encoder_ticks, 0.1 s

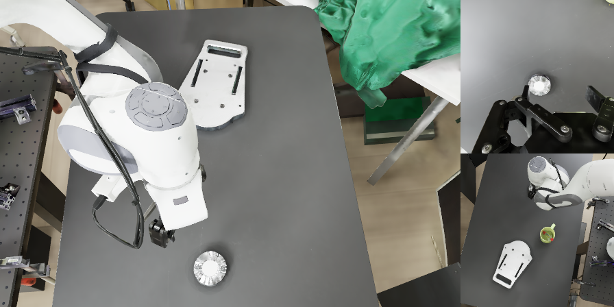R joints -15 17 -7 -128 -5 148 12, 507 -218 172, -2 -8 -100, 49 87 -8, 88. Camera 577 -449 910, 3 44 -90, 100 -6 1
1873,2246,1974,587,1989,3727,2188,88

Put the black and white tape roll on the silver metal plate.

1839,2359,1981,668,2049,3754,2183,88
